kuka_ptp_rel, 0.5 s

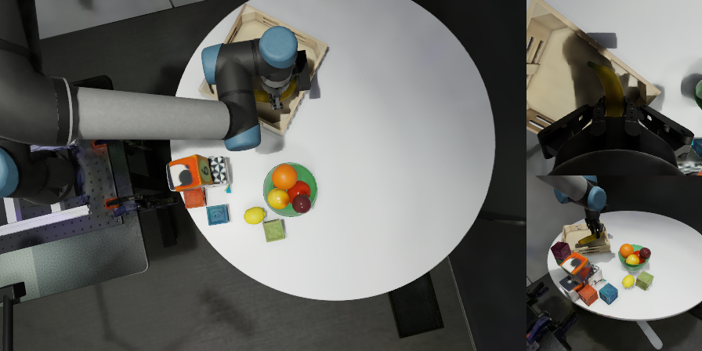R joints -184 -53 93 -130 -90 1, 662 91 83, -1 0 -100, -7 -100 0, 32. Camera 562 -201 990, 2 8 -100, 97 -22 0

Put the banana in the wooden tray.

PTP_REL {A1 0.07, A2 2.26, A3 0.94, A4 -3.27, A5 0.01, A6 0.07}
GRIP(0.0)
